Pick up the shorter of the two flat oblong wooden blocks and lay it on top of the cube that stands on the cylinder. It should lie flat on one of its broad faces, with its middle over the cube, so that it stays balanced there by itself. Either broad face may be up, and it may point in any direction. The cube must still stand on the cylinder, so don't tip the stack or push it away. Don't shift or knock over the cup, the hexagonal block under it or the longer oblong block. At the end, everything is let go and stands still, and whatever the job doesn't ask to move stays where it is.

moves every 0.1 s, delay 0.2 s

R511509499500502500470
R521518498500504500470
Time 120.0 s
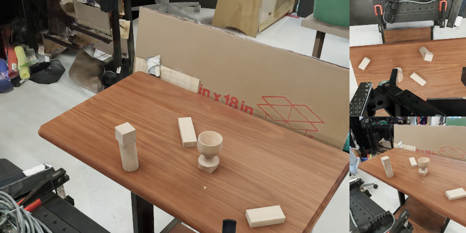C535 R472543375502600508425496566087e392471278

R532527498499507500473
R540533496498509501483
R543536496498510501493
R544536497498511501500
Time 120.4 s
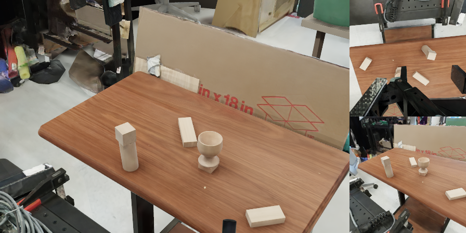C535 R476547374502600509427496568061e394470280

R544536497498511500500
R544535497497511500500
R533525497498509500500
R533525497498509500500
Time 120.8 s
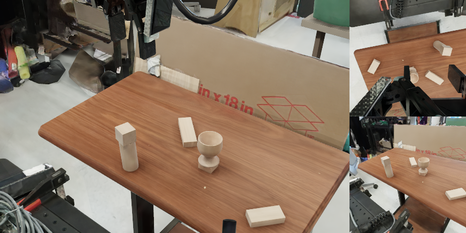C535 R488558373501600508433495574057e400466288

R536525498498509500500
R541528498498510499500
R534522498498508499500
R536525499497509500500
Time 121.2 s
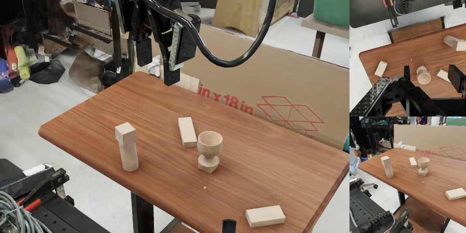C535 R495566372501600507439495579057e406464295

R537526499497509500500
R542530499497511500500
R535524498498508500500
R536526498498509500500
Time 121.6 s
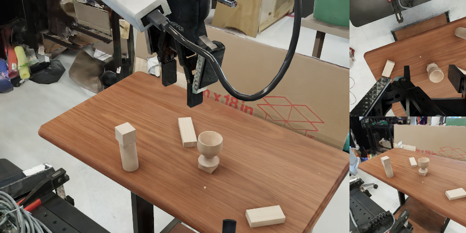C535 R503574371501600506445496584057e414462301

R537528499498509500500
R540531499498510500500
R533525500498508500500
R534528500498509500500
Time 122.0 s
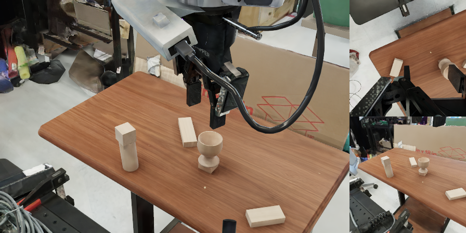C535 R512582370501600505452497587057e422463308

R535530501498510500500
R538534500499511501500
R532528500499509501500
R532531501499509501500
